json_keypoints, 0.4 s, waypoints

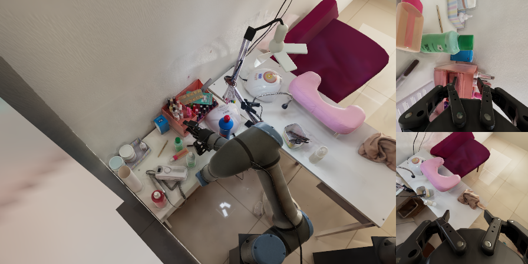R 379 -365 417, 46 0 -89, -1 -100 0, 87. L 590 639 108, 59 75 -29, 18 23 96, 54. Camera -54 558 1281, 46 2 -89, 2 -100 -1
{"right": {"points": [322.8, -364.4, 522.9, 379.1, -311.3, 416.6, 378.0, -418.7, 416.6]}, "left": {"points": [518.9, 549.2, 142.5, 596.5, 647.9, 143.0, 583.4, 630.7, 72.0]}}

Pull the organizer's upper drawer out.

{"left": {"points": [518.7, 549.1, 151.6, 596.5, 647.8, 151.6, 582.9, 630.2, 80.1]}}
